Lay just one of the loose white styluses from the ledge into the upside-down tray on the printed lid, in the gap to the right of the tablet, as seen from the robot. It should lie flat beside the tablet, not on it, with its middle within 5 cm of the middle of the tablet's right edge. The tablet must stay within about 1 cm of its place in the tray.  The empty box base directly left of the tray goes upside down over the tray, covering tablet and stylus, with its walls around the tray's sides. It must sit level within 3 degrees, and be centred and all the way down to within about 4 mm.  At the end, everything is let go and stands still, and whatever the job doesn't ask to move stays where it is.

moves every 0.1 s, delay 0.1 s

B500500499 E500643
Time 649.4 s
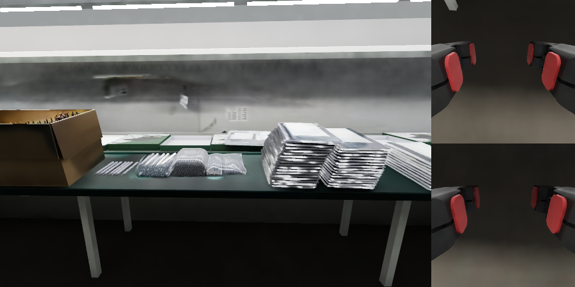C513 R603698398502567574600497501106e612641250 L392716400497567574600504500106e389642249 E500516

R503503499 L497500500 E500643
R503504498 L498500500 E500597
R502502499 E500528
R501502499
R501502499
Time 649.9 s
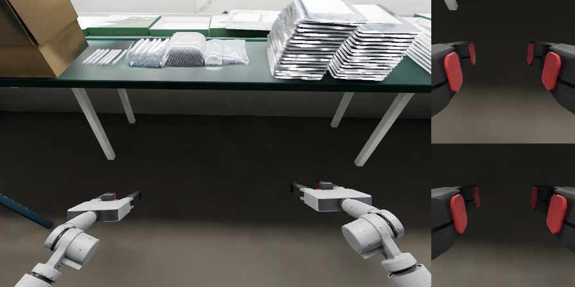C542 R602693394501567574600497501106e612635246 L391711394497567574600504501106e389637243 E500542

R501494499e501493499 L499494500e500493500
R501487500e500486500 L500487500e500486500
R501483500e500483500 L500482500e500483500
R500483500e500483500 L500482500e500483500
R500483500e500482500 L501482500e500482500
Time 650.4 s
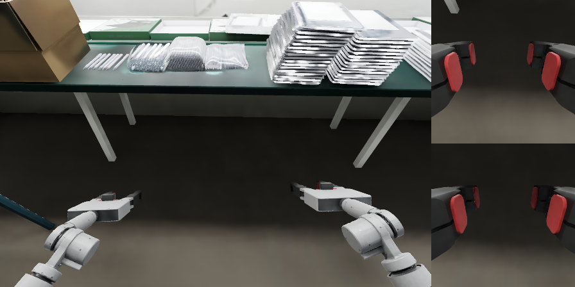C542 R602694394501567574600497501106e612636246 L391711395497567574600504501106e389637243 E500542

R500483499e500482500 L500482500e500482500
R500483499e500483500 L500482500e500483500
R500483500e500483500 L500483500e500483500
R500483500e500482500 L500483500e500482500
R500482500e500482500 L500482500e500482500
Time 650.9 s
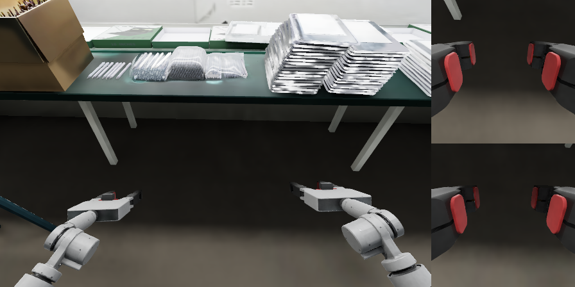C542 R602694394501567574600497501106e612636246 L391710395497567574600504501106e389637243 E500542

R501482500e500482500 L500482500e500482500
R500483500e500482500 L500483500e500482500
R500483500e500483500 L500483500e500483500
R500483499e500483500 L500482500e500483500
R500483500e500482500 L500482500e500482500
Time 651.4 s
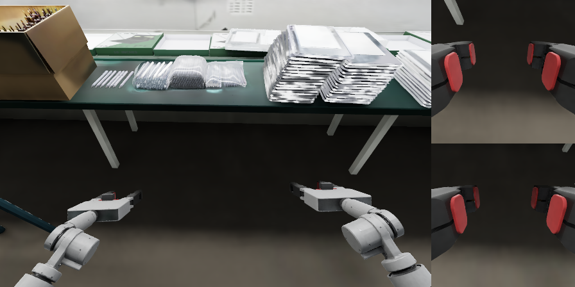C542 R602694394501567574600497501106e612636246 L391710395497567574600504501106e389637243 E500542

R500483500e500482500 L500483500e500482500
R501483500e500483500 L500483500e500483500
R501483499e500483500 L500482500e500483500
R500483500e500482500 L500482500e500482500
R500483500e500482500 L500482500e500482500
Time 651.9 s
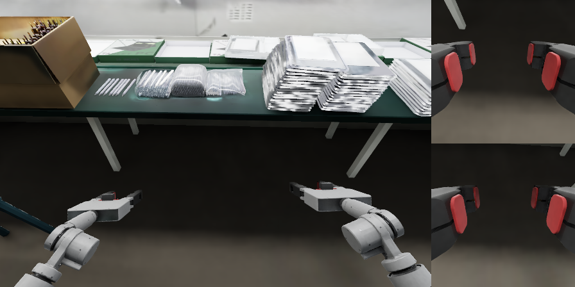C542 R602694394501567574600497501106e612636246 L391710395497567574600504501106e389637243 E500542

R500483500e500482500 L500483500e500483500
R500483499e500483500 L501483500e500483500
R501483499e500482500 L500482500e500483500
R501483500e500482500 L500482500e501482500
R500483500e500482500 L500482500e500482500
